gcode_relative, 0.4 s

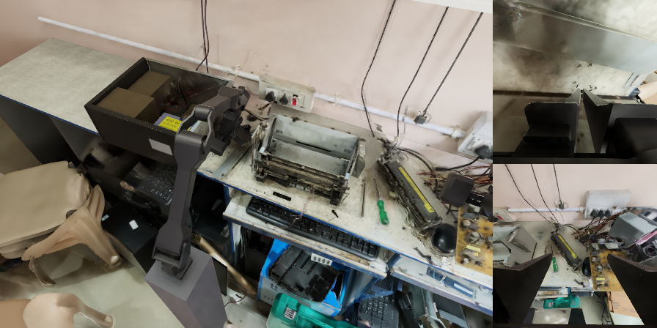R 349 -313 297, 77 0 -63, -1 -100 -2, 86. L 443 406 42, -1 29 -96, -100 -6 0, 3. Camera -191 -3 844, 57 27 -78, 43 -90 -1

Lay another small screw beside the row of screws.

T2 G91 G1 X-51.5 Y-8.7 Z42.6 A4.9 B-0.9 C-14.6 S0.0
